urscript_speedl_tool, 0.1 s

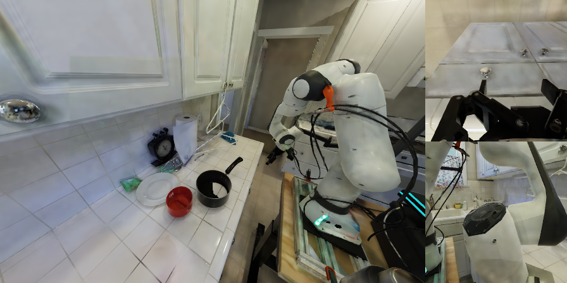R 498 612 758, -26 95 15, -49 0 -87, 88. Camera 584, 4 51 86, 100 -7 0

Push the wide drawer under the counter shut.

halt
